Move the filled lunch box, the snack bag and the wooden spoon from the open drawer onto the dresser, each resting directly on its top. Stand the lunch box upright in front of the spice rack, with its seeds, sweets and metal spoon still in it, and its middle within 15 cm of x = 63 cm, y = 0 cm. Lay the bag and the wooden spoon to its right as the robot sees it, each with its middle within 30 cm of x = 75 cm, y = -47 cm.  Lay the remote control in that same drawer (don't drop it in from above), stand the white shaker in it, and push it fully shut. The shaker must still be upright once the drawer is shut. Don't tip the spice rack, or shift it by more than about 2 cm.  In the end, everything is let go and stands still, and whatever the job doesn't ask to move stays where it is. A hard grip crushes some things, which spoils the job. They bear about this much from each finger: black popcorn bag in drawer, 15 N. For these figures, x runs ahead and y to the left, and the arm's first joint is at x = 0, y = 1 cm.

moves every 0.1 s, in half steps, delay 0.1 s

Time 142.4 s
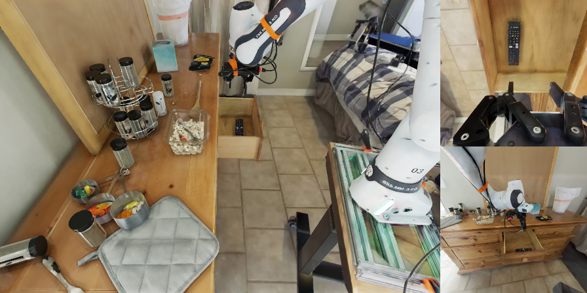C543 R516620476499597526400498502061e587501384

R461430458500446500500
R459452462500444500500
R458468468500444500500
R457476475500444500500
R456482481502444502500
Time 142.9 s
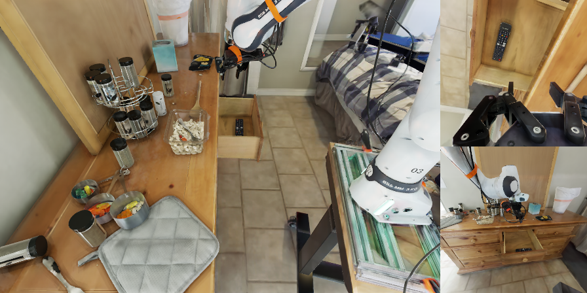C543 R507607468490597524404497471061e592496378

R455486483503442504500
R453488488503442506500
R451488488503442506500
R450488490505442505500
R448488490505442505500
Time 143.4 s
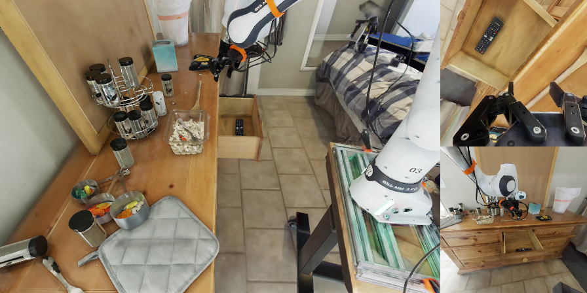C543 R499605462481596518420496440061e593496378

R444488493505444505500
R440488496505444505500
R439490498505444507500
R437494498503442508500
R437498498503442506500
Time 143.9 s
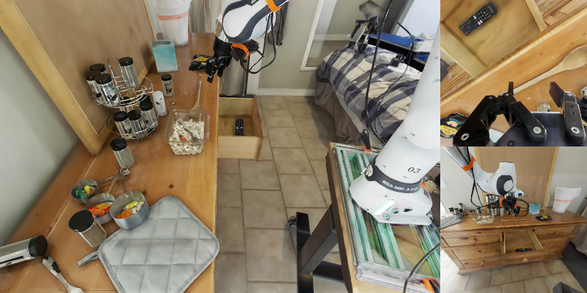C543 R491602456473596513445496417061e593496378

R435500501501442506500
R435500499501444504500
R435498499501444504500
R435496499501444504500
R435496499499442506500
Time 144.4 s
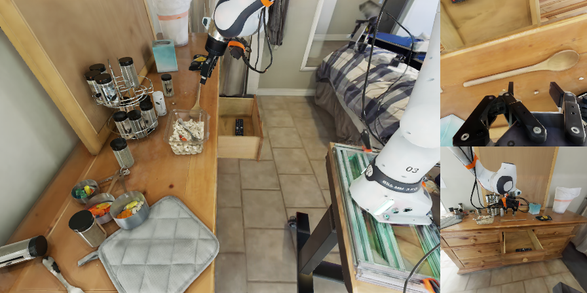C543 R482601451468595504476497403061e591498382

R435496499499442506500
R435496501499444506500
R435498501499444506500
R435498501499444506500
R433496501499444506500
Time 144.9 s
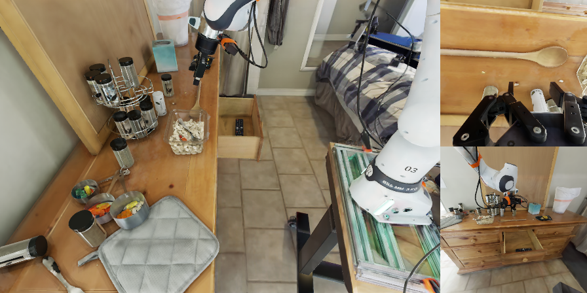C543 R473600447468594494511497401061e588502386

R435496501499444508500
R434496503499444508500
R434498503499444506500
R423502501501444506500
R415506498501444506500
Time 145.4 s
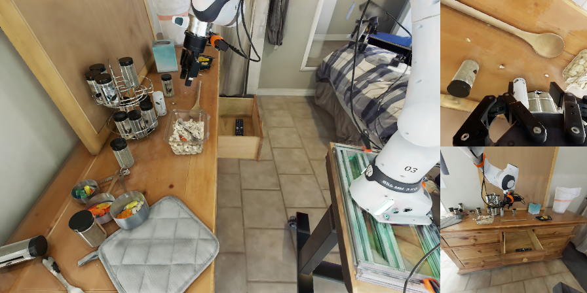C543 R463598441469593482544497410061e583508391

R430510508503460506500
R430516508503472504500
R437520513502480502500
R441518512504484501500
R445518513504486501500
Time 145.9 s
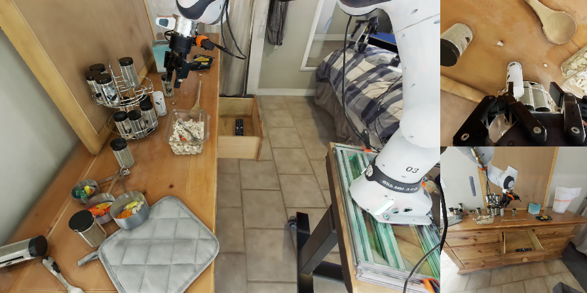C543 R452598435471592475563498422061e576517395

R454518516504490501500
R465516522504492501500
R472516525504494499500
R476516526
R478516526
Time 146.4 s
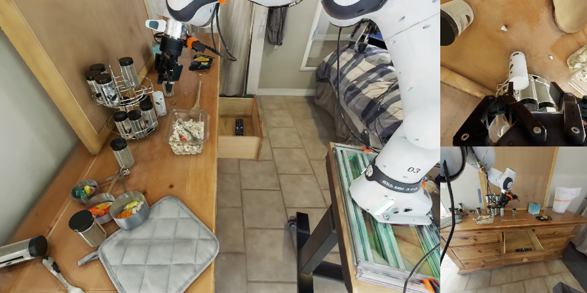C543 R445599432472592473567499426061e571523395

R478518524
R478518524
R482518525
R489518528
R493516532
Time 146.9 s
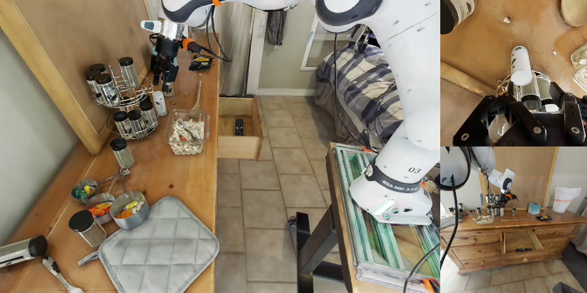C543 R442599431472592473568499427061e568526395

R497516533
R499516533
R499516533
R499512529
R497508521
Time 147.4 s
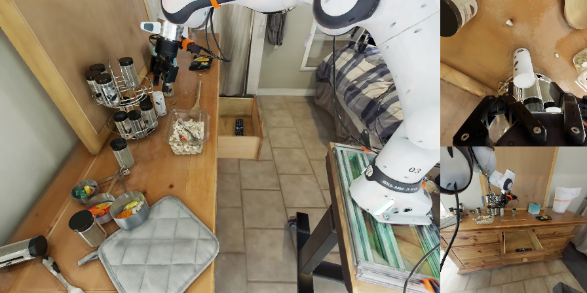C543 R442601433473593474568499427061e567528395

R496502513
R497496505
R498494500
R502496498
hold
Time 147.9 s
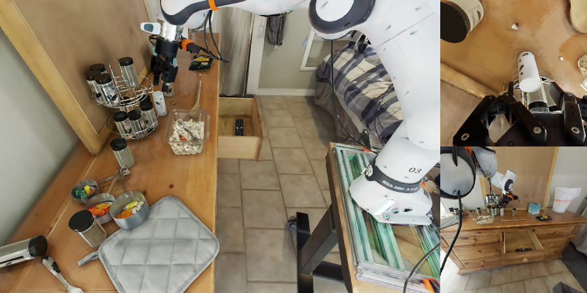C543 R441601435473593475568500426061e566530396

R504500499
R504500499
R504500499
R504500497
R504500497
R504500497
R504500497
R504500497
R504500497
R504500497
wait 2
R502496500
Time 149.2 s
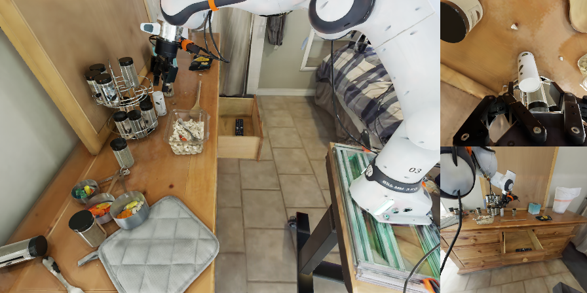C543 R441601435473593475568500426061e566530396

R502496502
R502496502
hold
hold
hold
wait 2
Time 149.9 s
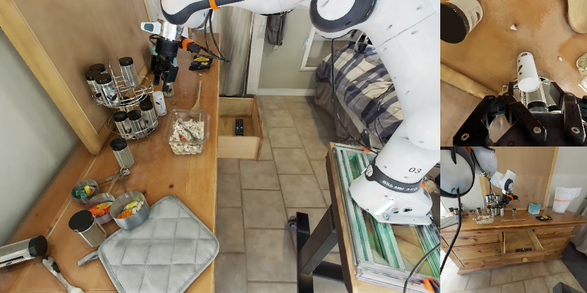C543 R442601435473593475568500426061e566529396

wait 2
R491514495
R486526490
R479544485
R473552484
R471554485
R470552489
R472544492
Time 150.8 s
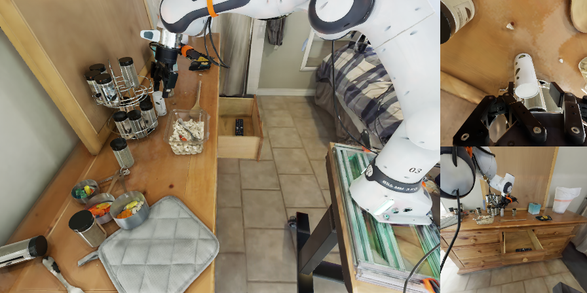C543 R441607432474593474568499427061e565530396

R473538496
R475532498
R476528500
R476528500
R476528500
